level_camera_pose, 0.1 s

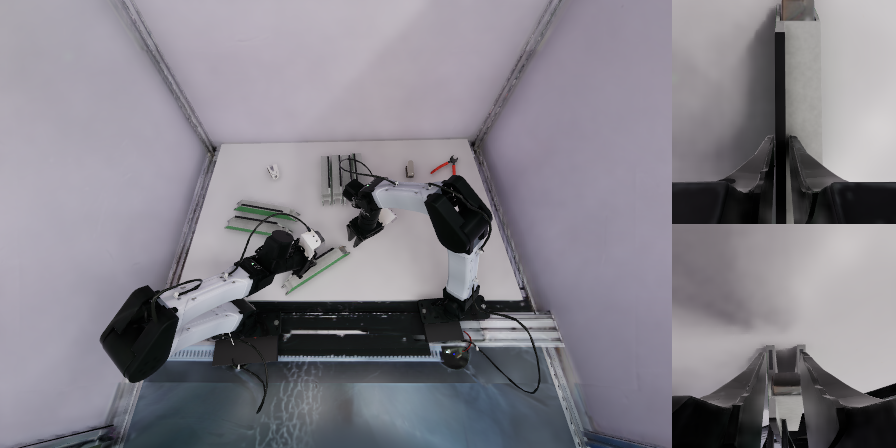R 42 816 395, -7 100 -5, 55 0 -83, 24. L -97 796 316, 65 62 44, 56 0 -83, 7. Camera 852, -3 87 49, 100 3 0
R511704349493600495555500417024 L476699329565562544556500417007

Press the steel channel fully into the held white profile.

R508704346492599494555499416000 L476699329565562544556500417000
